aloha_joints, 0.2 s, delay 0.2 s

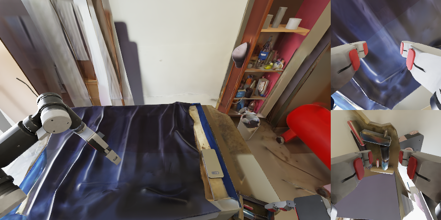R joints -96 59 -76 64 60 -75 -105, 251 -552 73, 14 39 -91, -94 35 1, 86. L joints -131 -81 137 -94 -35 102 -16, 482 280 315, 17 -14 -98, -62 -79 1, 106. Torso joints 412. Base. Camera 75 1 986, 75 -1 -66, -1 -100 1
[-2.280, -1.416, 2.388, -1.633, -0.605, 1.775, -0.278, 1.00, -1.670, 1.024, -1.321, 1.119, 1.039, -1.303, -1.834, 0.81, 0.412, 0.000, 0.000, 0.000]

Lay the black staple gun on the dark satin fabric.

[-2.280, -1.416, 2.388, -1.633, -0.605, 1.775, -0.278, 1.00, -1.608, 1.040, -1.374, 0.985, 1.048, -1.236, -1.903, 0.55, 0.412, 0.000, 0.000, 0.000]
